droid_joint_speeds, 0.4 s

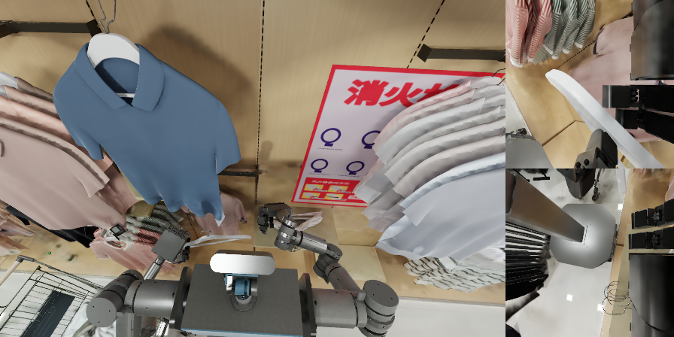R joints 153 -105 21 77 16 -90 -114, 394 -94 315, -65 6 -76, -60 58 56, 71, tips -106 -36 152, -143 -111 151, -120 -131 152, -51 -80 42, -35 -101 41. L joints -46 -88 -115 103 -142 -62 -41, 318 362 223, 28 -5 -96, 92 28 26, 8, tips -113 66 133, -111 90 132, -74 88 118, -47 84 39, -29 104 39. Camera -119 -30 1387, 66 3 -75, 5 -100 0

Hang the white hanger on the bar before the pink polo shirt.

[-0.03, -0.05, 0.03, -0.02, -0.06, -0.04, -0.02, 0.57, 0.000, 0.000, 0.000, 0.000, 0.000, 0.000, 0.000, 0.000, 0.000, 0.000, 0.000, 0.000, 0.000, 0.000, 0.000, 0.21, 0.46, -0.60, 0.40, -0.02, 0.39, -1.03, 0.96, 0.000, 0.000, 0.000, 0.000, 0.000, 0.000, 0.000, 0.000, 0.000, 0.000, 0.000, 0.000, 0.000, 0.000, 0.000]
